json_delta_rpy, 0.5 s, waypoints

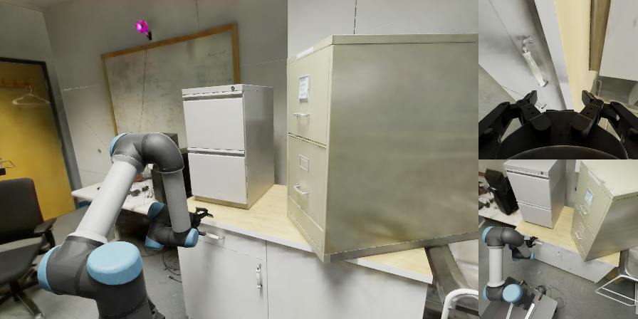R 546 175 0, 75 -41 -52, 49 -19 85, 85. Camera -253 -555 592, 81 53 -24, 54 -84 -5

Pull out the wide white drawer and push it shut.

{"arm": {"position": {"x": -56.1, "y": 20.4, "z": -35.3}, "rotation": {"roll": -10.0, "pitch": -1.3, "yaw": 7.0}}}
